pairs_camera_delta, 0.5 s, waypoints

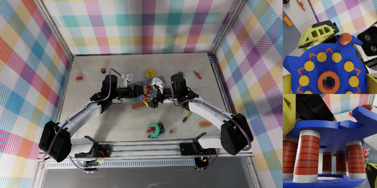R 33 0 849, -94 2 35, 20 -78 59, 95. L 5 -14 824, 94 -8 33, 32 -9 -94, 83. Camera 959, -1 -49 -87

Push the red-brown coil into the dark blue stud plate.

R: position x=+38 y=+10 z=-13 rotation rx=-1.7 ry=+1.8 rz=+0.1 grip=-13 | L: position x=-2 y=+0 z=+6 rotation rx=+0.0 ry=-1.8 rz=-0.2 grip=-41
